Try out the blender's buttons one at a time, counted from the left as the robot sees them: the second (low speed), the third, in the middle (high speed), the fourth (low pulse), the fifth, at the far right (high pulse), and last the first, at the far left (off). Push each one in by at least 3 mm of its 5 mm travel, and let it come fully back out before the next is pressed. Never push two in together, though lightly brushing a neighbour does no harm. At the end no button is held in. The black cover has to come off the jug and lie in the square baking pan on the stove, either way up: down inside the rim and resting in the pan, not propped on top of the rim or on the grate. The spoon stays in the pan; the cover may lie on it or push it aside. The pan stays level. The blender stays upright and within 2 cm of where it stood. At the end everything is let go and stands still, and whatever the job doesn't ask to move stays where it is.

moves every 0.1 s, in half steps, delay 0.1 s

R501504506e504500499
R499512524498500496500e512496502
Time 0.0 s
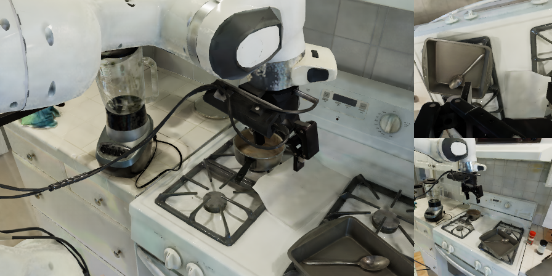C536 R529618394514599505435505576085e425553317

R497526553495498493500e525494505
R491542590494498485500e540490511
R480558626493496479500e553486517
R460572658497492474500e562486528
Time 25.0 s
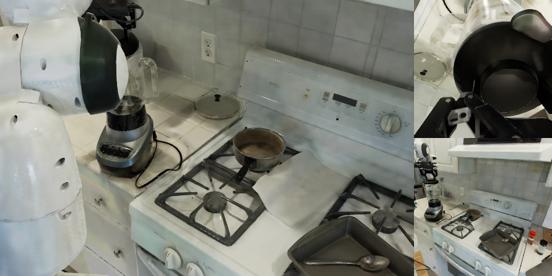C536 R435608506500595531400500499064e444558364

R527384458506500501490
R540406432
R549446409
R550476403500504500490
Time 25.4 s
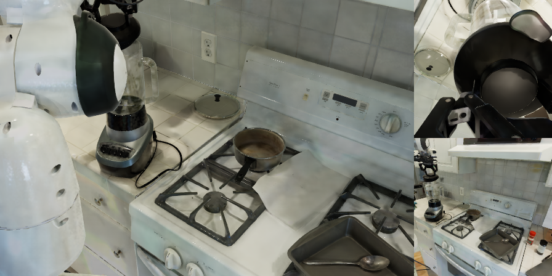C536 R440596500499594534400499499064e445555359

R550492399500506500490
R552500403500510500490
R555500408502510500490
R560504416504512499490
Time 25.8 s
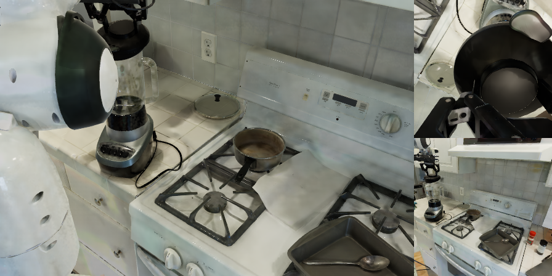C536 R447598487501595531400499504064e445552347

R563506421506512499490
R565510427506514501490
R566512429506514501490
R568514435506514501490
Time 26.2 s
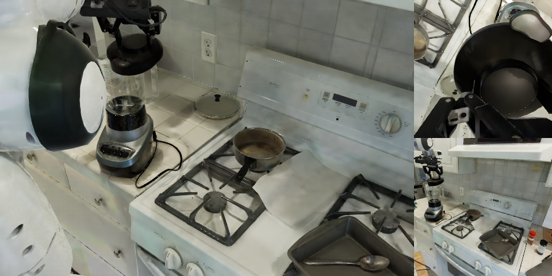C536 R457602475503595530401500511064e444550336

R569514439506514501490
R570516445504516501490
R570516449504516501490
R571516453506518501490
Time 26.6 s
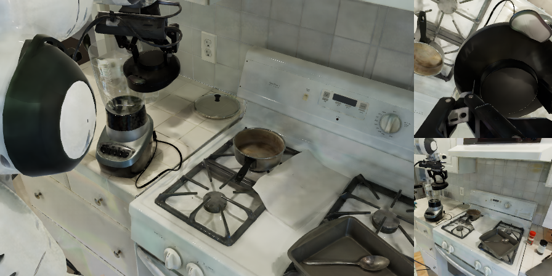C536 R468608466505596528402499519064e444549329

R571516455506518501490
R573516454506520499490
R573514456506520499490
R573514456506522499490
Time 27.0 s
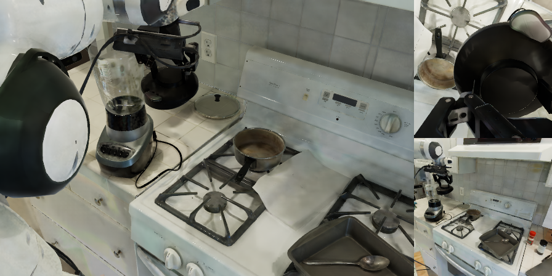C536 R478615458506596526404498528064e443549324

R575514456506522497490
R577514458504524498490
R577514458504524498490
R579514458503524496490
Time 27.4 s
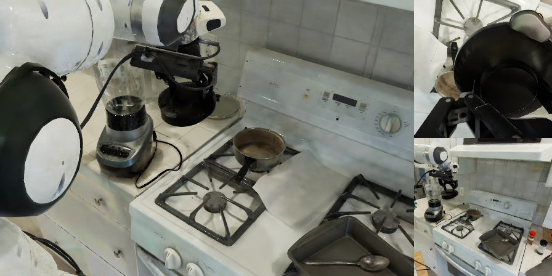C536 R489621451506597525407496537064e443550321

R581514457503524496490
R583512457503526494490
R583512459503526494490
R583512459503526494490
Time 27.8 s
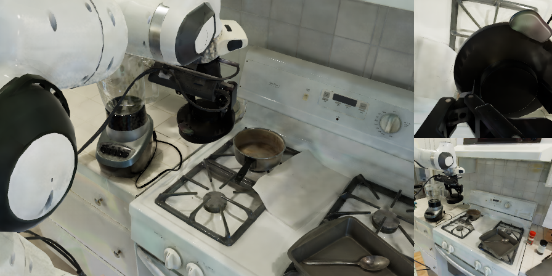C536 R499627443508597523412496548064e443550320

R583512459501524494490
R583514459501524494490
R585514459501524494490
R586514461501524494490
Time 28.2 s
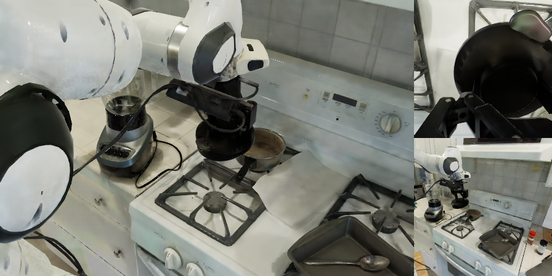C536 R510634435510597520418497557064e443550319

R588514463501524494490
R588516465501524494490
R590518466501524494490
R592520466499524494490
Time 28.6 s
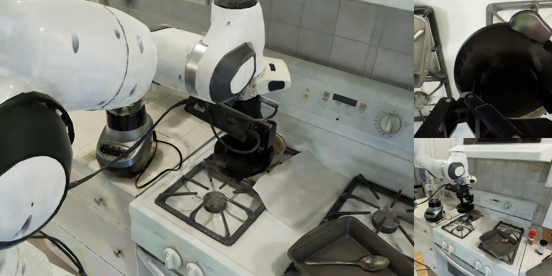C536 R520639427511598518425496566064e444550320

R594520466499524494490
R597520467499522494490
R597520467499522494490
R597520467499522494490
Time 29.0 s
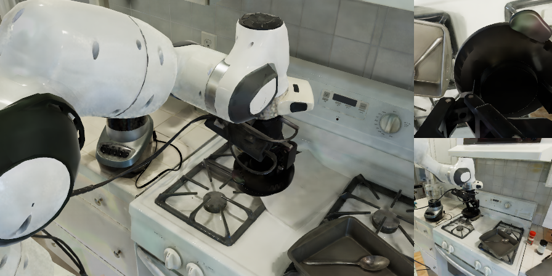C536 R531646419512598516432496574064e447550322

R596522466497520492490
R598522465497520492490
R598520465497520492490
R600520465497518492490
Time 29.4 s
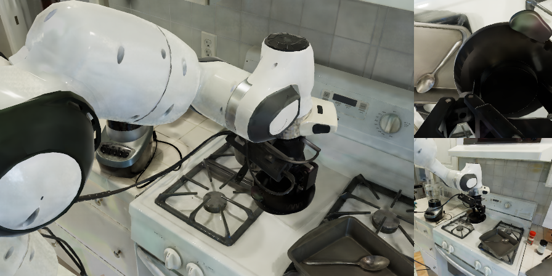C536 R541652412513598514440497580064e450550326

R602518465497518492490
R605518466497516492490
R609518468497514492490
R609516470497512494490
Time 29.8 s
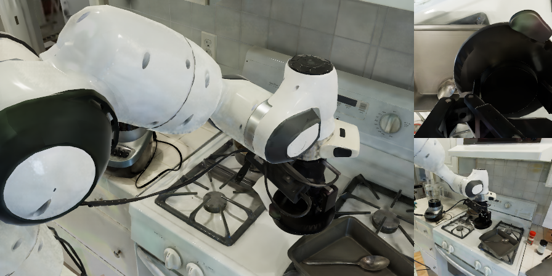C536 R551659404514598511447498585064e454550330

R611518470497510494490
R609520472499510494490
R609522472499508494490
R604524477499506494490
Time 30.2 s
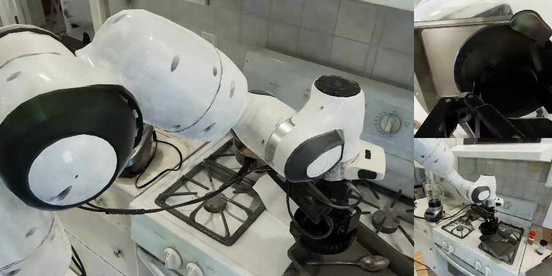C536 R562665396514598509453499588064e459551335

R594522482499502494490
R583516489
R569504501499498494490
R561500506499498494490
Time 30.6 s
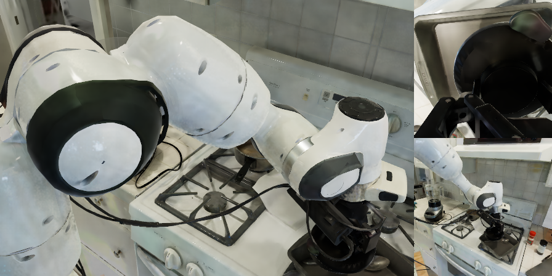C536 R569671391514599509454499589064e465553340

R555498507501498494490
R553498507501498494490
R551496506501498494490
R551494506499498492490
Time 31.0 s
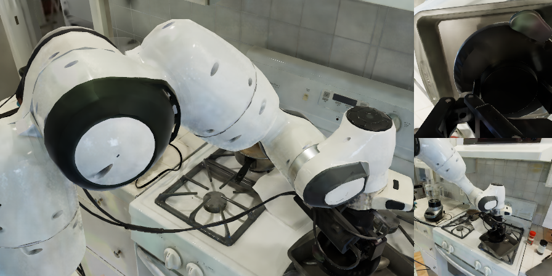C536 R572674390514599509455498589064e467554343

R549492508499498492490
R549492508499498494490
R547492508501498494490
R546488510501498494490
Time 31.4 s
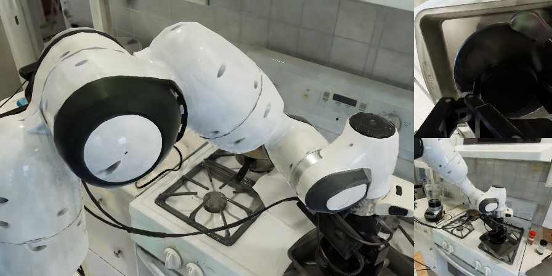C536 R573677389514599508455499589064e469554344

R544484513501498494490
R540480515501496494490
R538478517501496492490
R538478515501498492490
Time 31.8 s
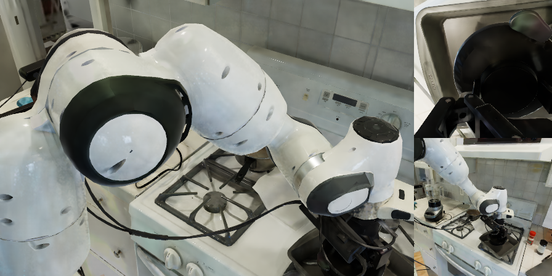C536 R574677388514599509455499589064e469555345

R536478516501498494490
R530482514
R521488509
R510496503
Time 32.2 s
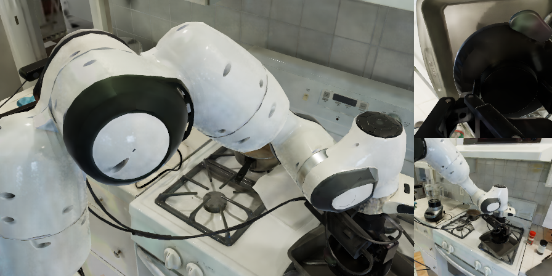C536 R578675390517598510454499589064e470555346

hold
R496502499
R494500499
R494498499
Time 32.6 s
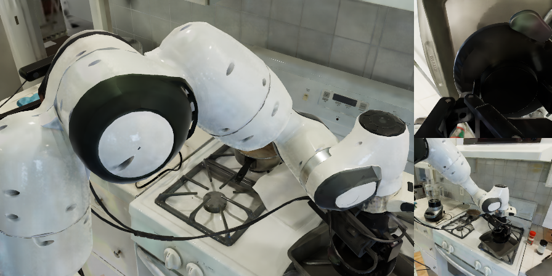C536 R579675390517598509454500589064e471556346

R494498499
R494498499
R494498501
R496496501
R496496501
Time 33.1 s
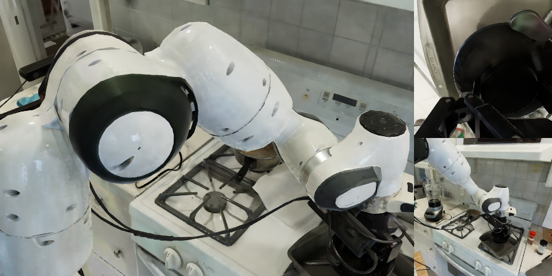C536 R579675390517598509454500589064e471556346

R496496501
R496496501
R496498501
R498498500
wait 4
R494522501
R492538501
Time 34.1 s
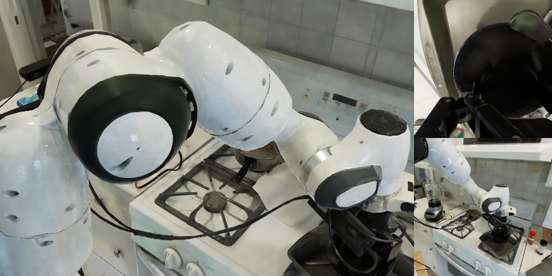C536 R579675390516598509454499589064e471556346

R490552501
R496552502
R502550504
R509546505499500494490
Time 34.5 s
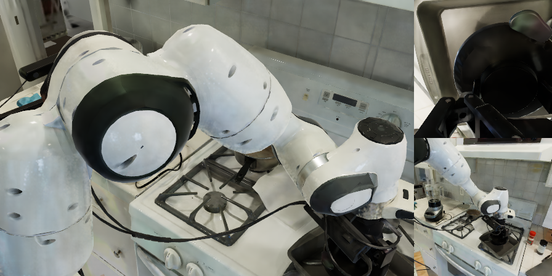C536 R576680390514599509454498589064e472556348

R511540505499500494490
R511536505499500494490
R511534505499500494490
R510532503499500494490
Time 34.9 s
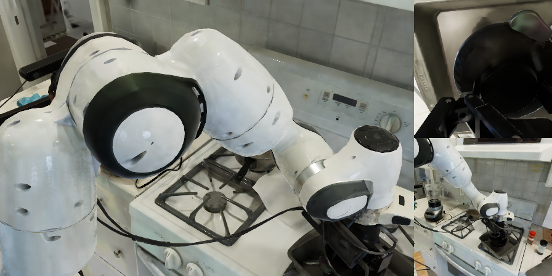C536 R576684390514599509454499589064e473557350

R510532503499500494490
R510530501501500494490
R510524501501500494490
R510520501501500494490
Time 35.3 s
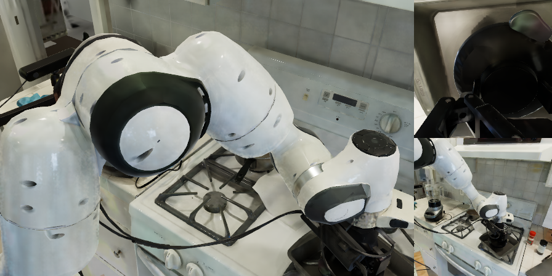C536 R576686391514599509453499588064e474558351

R512516500499500494490
R512514500499500494490
R512514498499502494490
R510514499
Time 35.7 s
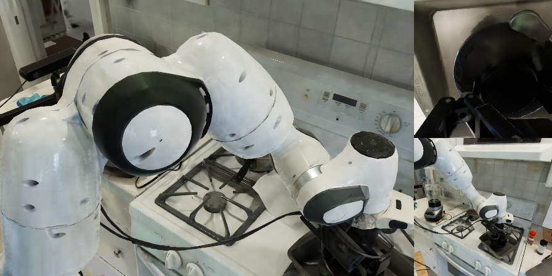C536 R577687391516598509453499588064e474558351

R506510497
R504506498
hold
hold
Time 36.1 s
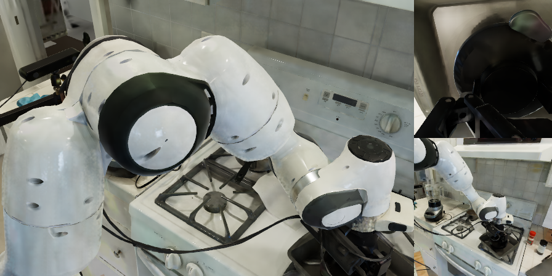C536 R578688391517598509453500588064e475559352

R498498498500500500521
R498498498500500500521
R498496498500500500521
R498496500500500500515
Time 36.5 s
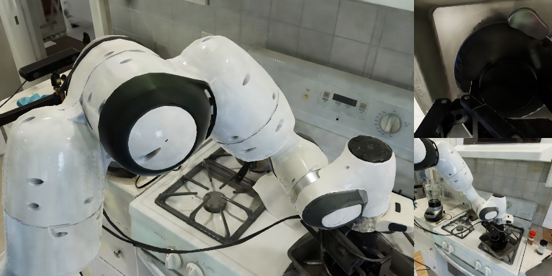C536 R578688390517598509454500589078e475559352

R494472499500500500507
R489450495
R485426494
R479410491
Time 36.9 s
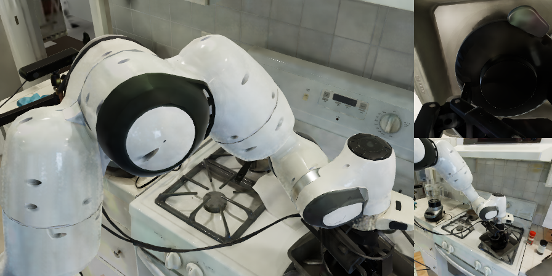C536 R579685391519598509454501589085e474558350

R470402486
R466402484
R466428488
R468458490499500506500
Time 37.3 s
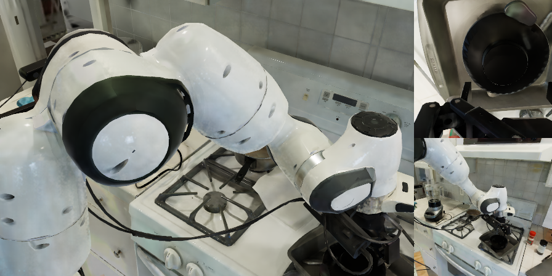C536 R578672390520598509454501589085e469555344

R473482493499498506500
R477496493497498506500
R479498495497498506500
R481496496497498504500
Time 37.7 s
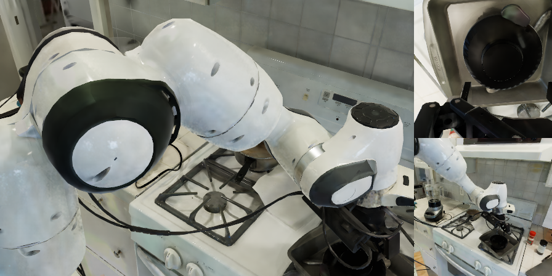C536 R576670389519598510454500589085e467553341

R486494498
R490494497
R494494499
R498496498
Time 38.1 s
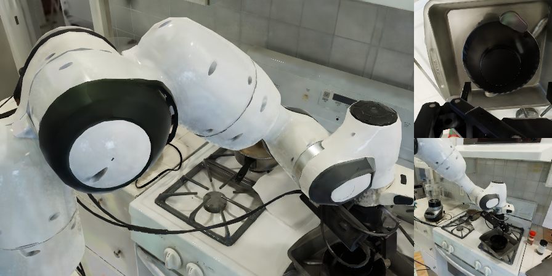C536 R574670389517598509453500588085e466553341

hold
hold
hold
hold
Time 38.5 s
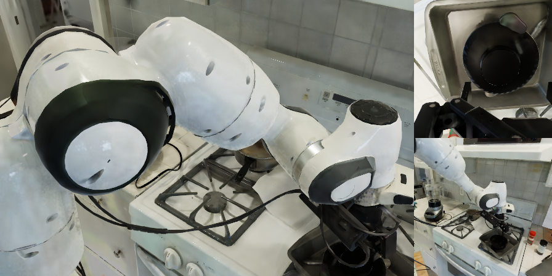C536 R574669389517598509453500588085e466553340

hold
hold
hold
hold
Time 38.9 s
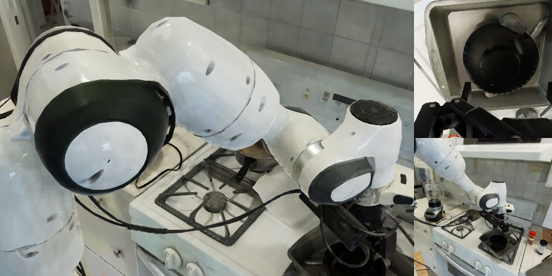C536 R574669389517598509453500588085e466553340

hold
hold
hold
hold
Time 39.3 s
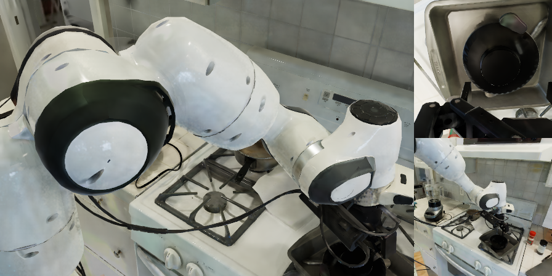C536 R574669389517598509453500588085e466553340

hold
hold
